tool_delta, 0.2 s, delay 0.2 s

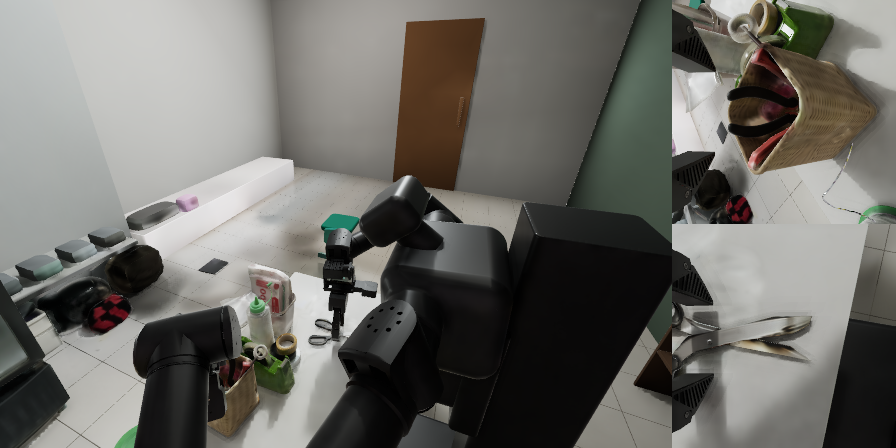R 8 821 796, -1 100 0, -18 0 -98, 66. L -292 611 525, -21 72 66, -95 0 -30, 75. Camera 836, 0 45 89, 100 0 0

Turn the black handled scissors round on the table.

R500500509500500500498 L500500500500500500501
